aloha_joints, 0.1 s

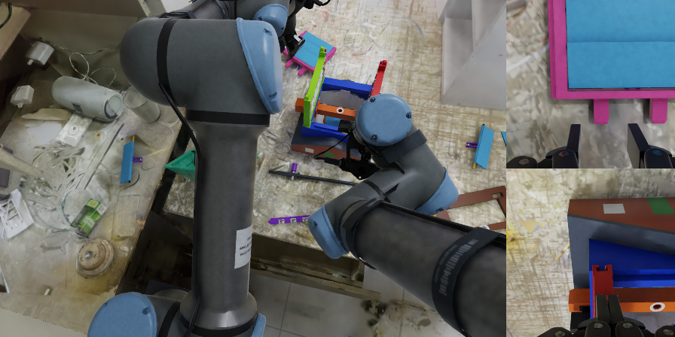R joints -46 -105 -133 -15 71 -134, 504 -74 177, 43 -3 -90, 8 100 0, 2. L joints -85 -147 -64 -54 88 34, 817 180 76, 7 -4 -100, -50 -87 0, 34. Camera 91 7 885, 36 21 -91, 23 -96 -13
[-1.491, -2.571, -1.118, -0.951, 1.528, 0.587, 0.39, -0.803, -1.840, -2.318, -0.257, 1.247, -2.346, 0.02]

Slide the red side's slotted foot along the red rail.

[-1.491, -2.571, -1.118, -0.951, 1.528, 0.587, 0.39, -0.809, -1.845, -2.313, -0.258, 1.248, -2.351, 0.02]
